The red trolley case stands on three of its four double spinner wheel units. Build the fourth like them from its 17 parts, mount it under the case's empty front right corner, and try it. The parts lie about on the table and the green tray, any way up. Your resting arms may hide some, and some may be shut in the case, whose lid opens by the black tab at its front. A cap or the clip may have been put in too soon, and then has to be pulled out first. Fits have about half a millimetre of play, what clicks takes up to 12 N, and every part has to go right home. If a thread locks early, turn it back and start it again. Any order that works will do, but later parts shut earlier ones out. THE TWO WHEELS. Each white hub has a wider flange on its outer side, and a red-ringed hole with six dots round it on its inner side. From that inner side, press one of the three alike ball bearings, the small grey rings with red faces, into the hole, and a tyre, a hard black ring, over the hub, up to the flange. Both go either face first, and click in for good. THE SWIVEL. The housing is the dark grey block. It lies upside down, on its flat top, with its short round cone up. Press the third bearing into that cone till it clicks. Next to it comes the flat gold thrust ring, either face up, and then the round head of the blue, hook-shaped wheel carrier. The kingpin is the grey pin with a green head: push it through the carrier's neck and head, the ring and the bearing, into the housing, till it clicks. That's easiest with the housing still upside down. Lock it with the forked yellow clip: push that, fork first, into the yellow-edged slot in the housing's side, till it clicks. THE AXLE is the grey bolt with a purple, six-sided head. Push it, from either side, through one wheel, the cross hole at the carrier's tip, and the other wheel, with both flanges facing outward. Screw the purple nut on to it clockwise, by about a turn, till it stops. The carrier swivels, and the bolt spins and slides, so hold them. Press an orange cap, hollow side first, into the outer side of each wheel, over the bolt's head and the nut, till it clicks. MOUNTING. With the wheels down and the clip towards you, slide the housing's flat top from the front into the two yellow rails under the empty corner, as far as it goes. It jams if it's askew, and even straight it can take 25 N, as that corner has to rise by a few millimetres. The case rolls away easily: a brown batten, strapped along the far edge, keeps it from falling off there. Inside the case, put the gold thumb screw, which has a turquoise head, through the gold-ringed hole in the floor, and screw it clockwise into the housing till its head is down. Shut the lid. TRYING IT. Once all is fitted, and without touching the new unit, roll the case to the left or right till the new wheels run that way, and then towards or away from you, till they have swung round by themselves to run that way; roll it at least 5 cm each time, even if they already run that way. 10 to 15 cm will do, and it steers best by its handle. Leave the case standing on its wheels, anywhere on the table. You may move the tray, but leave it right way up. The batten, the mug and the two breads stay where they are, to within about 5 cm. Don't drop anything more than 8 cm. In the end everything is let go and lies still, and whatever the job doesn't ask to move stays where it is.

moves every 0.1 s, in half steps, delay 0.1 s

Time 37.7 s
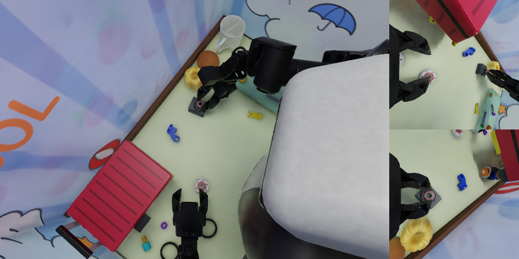C577 R503704322452585478459500591027e612645321 L495704245501577564600500499059e515617130

R500508500
R501504502
R502504499
R502504499
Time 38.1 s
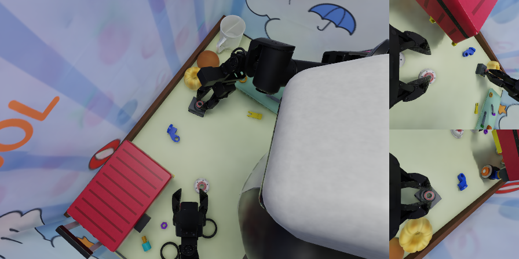C577 R502705322452585478459500591027e612645321 L495704245501577564600500499059e515617130

R502504499
R502506499
R502506499
R503506498
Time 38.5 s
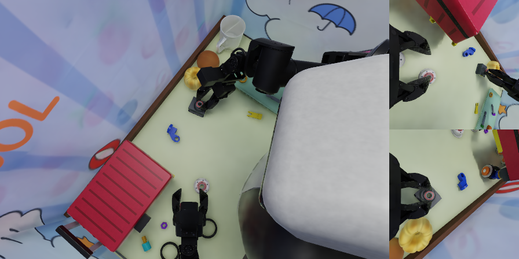C577 R502706322451585478459500591027e612645321 L495704245501577564600500499059e515617130

R504506499
R504506499
R504506499
R504506499
